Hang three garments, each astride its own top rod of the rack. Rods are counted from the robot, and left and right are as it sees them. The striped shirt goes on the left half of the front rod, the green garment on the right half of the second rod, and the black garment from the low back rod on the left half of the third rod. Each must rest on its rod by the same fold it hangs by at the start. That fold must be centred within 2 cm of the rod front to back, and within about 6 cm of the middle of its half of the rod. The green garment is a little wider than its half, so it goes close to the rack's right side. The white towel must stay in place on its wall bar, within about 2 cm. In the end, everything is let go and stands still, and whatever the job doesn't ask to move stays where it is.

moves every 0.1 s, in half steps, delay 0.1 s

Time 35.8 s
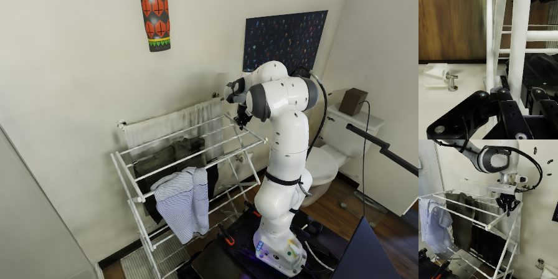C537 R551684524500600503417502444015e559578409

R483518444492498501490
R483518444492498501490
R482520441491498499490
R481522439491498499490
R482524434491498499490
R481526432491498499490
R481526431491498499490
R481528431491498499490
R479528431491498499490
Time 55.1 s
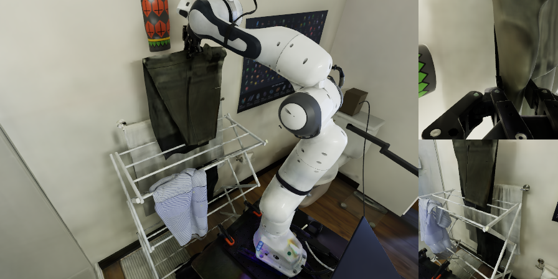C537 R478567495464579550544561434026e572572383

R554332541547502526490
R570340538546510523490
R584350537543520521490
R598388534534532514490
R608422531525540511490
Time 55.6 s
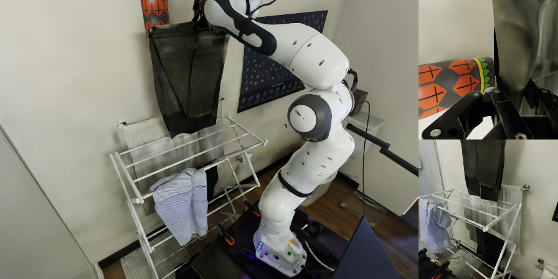C537 R488540502456557569530582451026e577572379

R587450521517536507490
R586470517513540506490
R592480517510544505490
R580484513508538504490
R590486512508540504490
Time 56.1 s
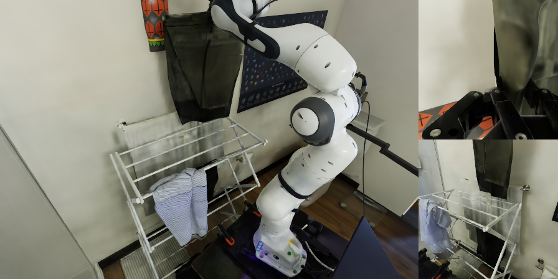C537 R503534507472550582517586452026e579572375

R600488508507544502490
R590488505507540502490
R596488503506542500490
R603488505506544500490
R592488503506540500490
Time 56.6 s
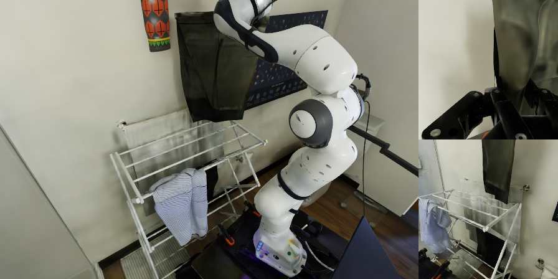C537 R517534510491548587505587452026e578572373

R597488505506540500490
R602486508507542502490
R597486507506540500490
R601486512508540499490
R604484515510542499490
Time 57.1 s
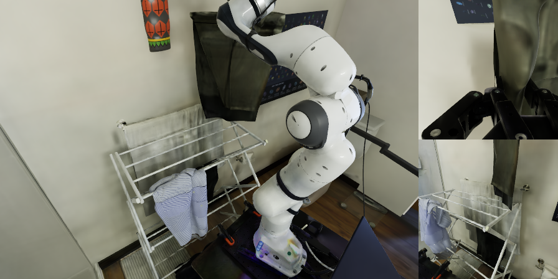C537 R532534513511547587495588453026e576572371

R606484519510542499490
R607486523510542499490
R608484525509540497490
R610482526511540496490
R587478519509532497490
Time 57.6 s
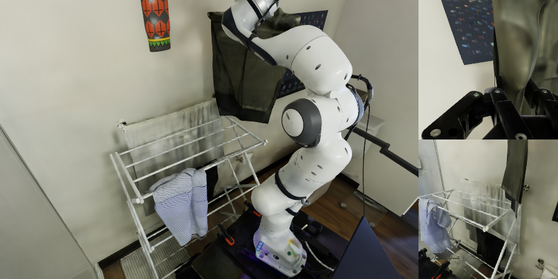C537 R549536518530545584485589457026e574572372

R587476519509532497490
R591476520511534496490
R603474524511538496490
R585472520509532497490
R587472521509532497490
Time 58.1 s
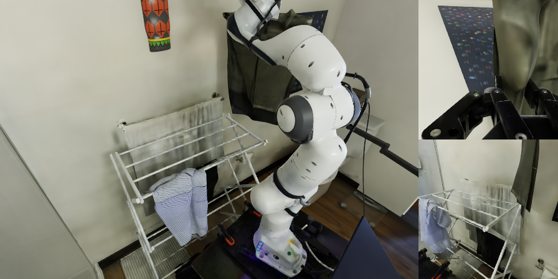C537 R564537522546542578480591463026e572572375

R592470522511534496490
R601470523511538494490
R587470519511532494490
R578470518511528494490
R568468515509526495490
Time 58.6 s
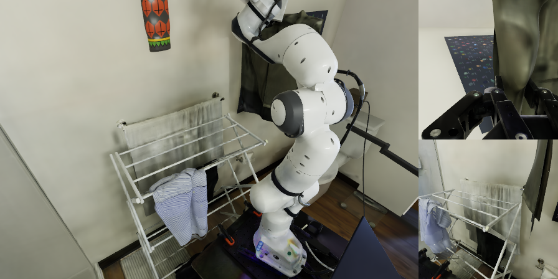C537 R577538527559540570476592468026e570572380

R563468511509524495490
R558466508509522495490
R551466506509520495490
R545466502509518495490
R540466501509516495490
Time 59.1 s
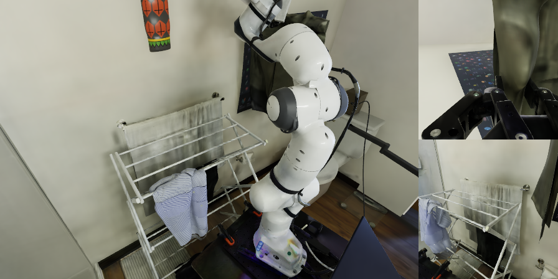C537 R585539530566538564474592472026e569572385

R538468500507514496490
R538468500507514496490
R537468498507514496490
R531466498509512495490
R526466495509510495490
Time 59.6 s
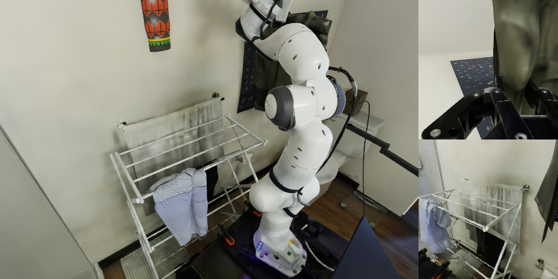C537 R589539531569538561473593474026e568572388

R521466493507510496490
R518466492507508496490
R518468492507508496490
R518468492507508496490
R515474493505506496490
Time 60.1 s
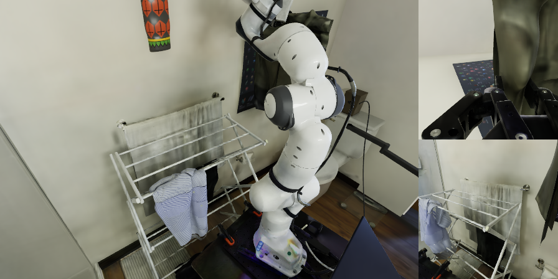C537 R591537531571536560473593476026e568572389

R508482497
R502492499
hold
R496502501
hold
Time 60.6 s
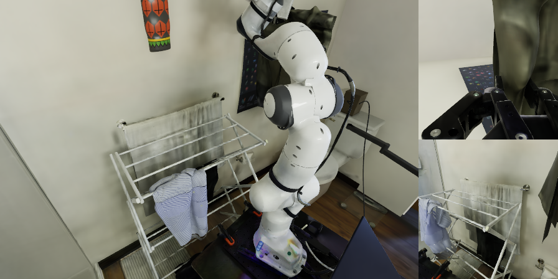C537 R592534530573534559474594478026e568572389

hold
hold
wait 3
R499530504494502508490
R498562511487506517490
R496588518481508525490
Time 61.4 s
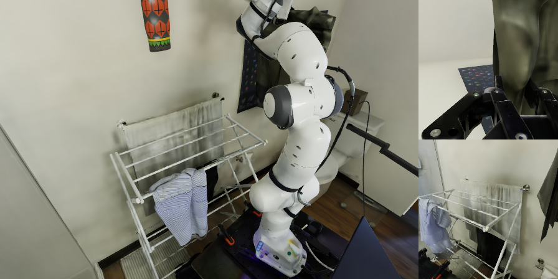C537 R592536530573536558473593477026e567572390

R494574519484506522490
R491574522485504524490
R488578521484504527490
R487590519481506530490
R489568516484504522490
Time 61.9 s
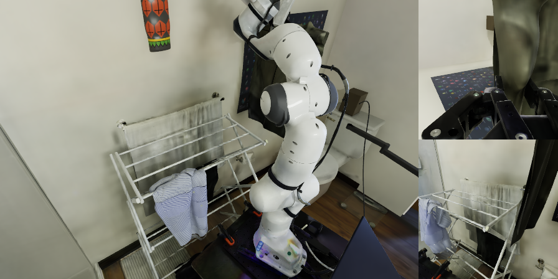C537 R592551533570551550459586469026e566573395

R484570516485502524490
R482576515484502527490
R479588513481502532490
R485568511485502524490
R480570511485500524490
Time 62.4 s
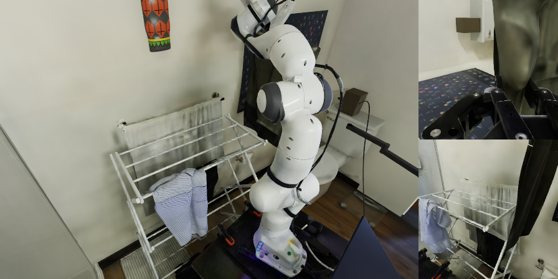C537 R589565535563565542446576462026e565575400

R476576510484500527490
R471588508481498532490
R481568506485498524490
R481570506483498525490
R477574506482498527490
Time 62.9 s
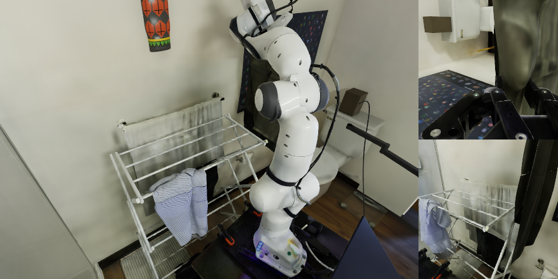C537 R585579536553577535436564457026e564576404

R472586505479498532490
R479566507483496525490
R475566502483496525490
R469570496482496527490
R459578491481496532490
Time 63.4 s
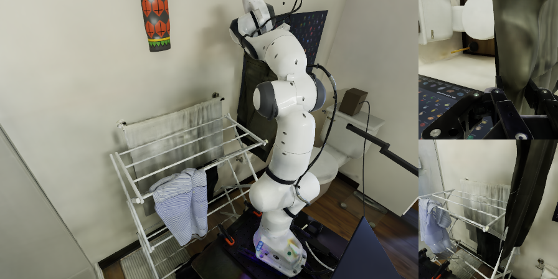C537 R580593537542587527428549451026e564577408

R470562491486496526490
R465560482485496524490
R456562470485496524490
R444568460482496527490
R454556463487496523490
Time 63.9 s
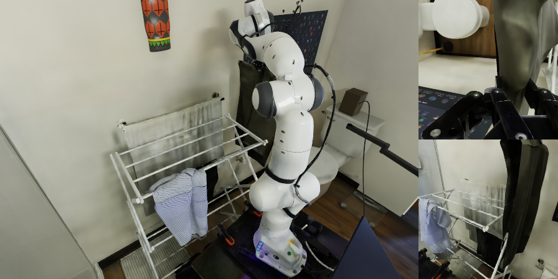C537 R572604536530594518422535447026e564578410

R449554456487498523490
R440554448487498523490
R431560439486500526490
R441548444489500523490
R440548440489502523490
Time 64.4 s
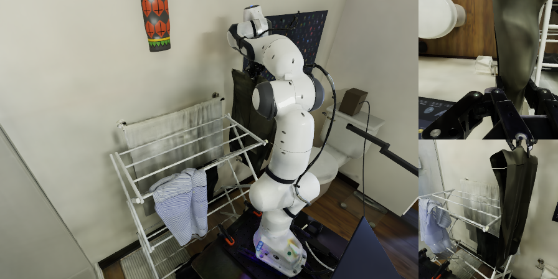C537 R563615531519598511420522444026e564578409

R437550437489502525490
R429556433488502527490
R440544442491502522490
R438542443494502519490
R431540441496502518490
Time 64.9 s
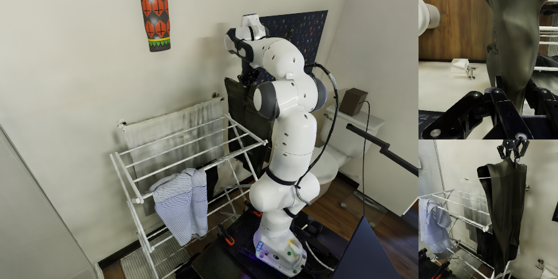C537 R553624524510599502419509442026e564576406

R421544436496502520490
R435536444498502518490
R431532441499502515490
R428530438500504513490
R418532431502504512490
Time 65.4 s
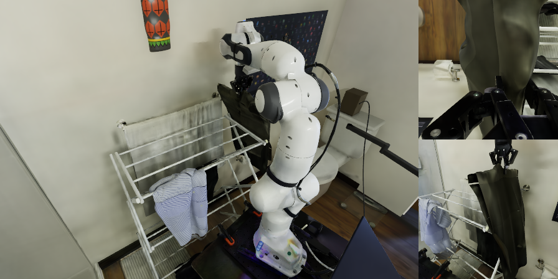C537 R543630517505600499419503442026e564575401

R429526440501504510490
R426524436503502509490
R425522435503502509490
R416524427503502509490
R428518436503502509490
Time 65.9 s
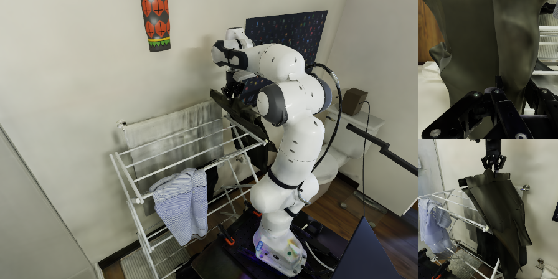C537 R531635509504600498418502443026e564574396

R425520435503500509490
R424522433503500509490
R416526427503500509490
R430520435501500510490
R427528434501500510490
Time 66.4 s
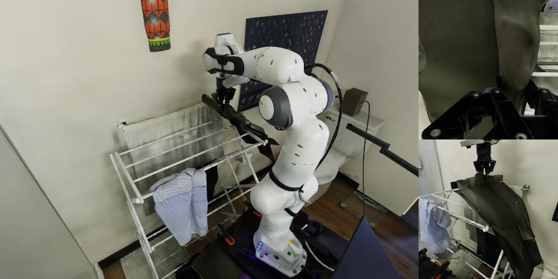C537 R519639501504600499418503443026e564573391

R427536434501502510490
R421546429501502510490
R437536439499502511490
R445550445499502511490
R456564450499502511490
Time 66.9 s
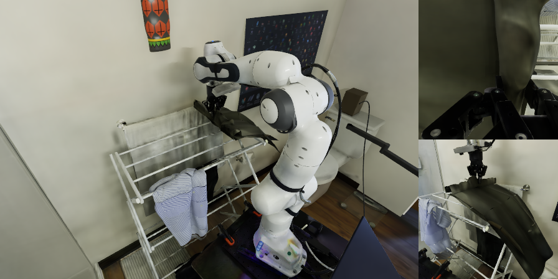C537 R508646494504600500418503442026e563572389

R461570454499502509490
R466576456499502509490
R472572461499502509490
R476564468499502509490
R480552471499502509490
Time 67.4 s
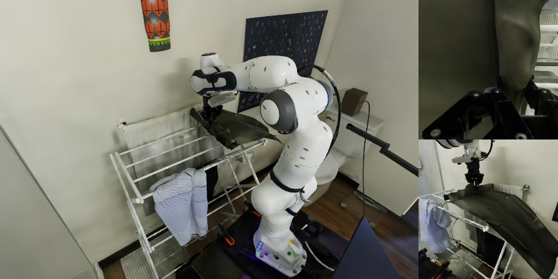C537 R504657491504600500418503442026e563572388

R483546474499502509490
R486540477498502507490
R486536477498502507490
R487534479498502507490
R487532481498502507490
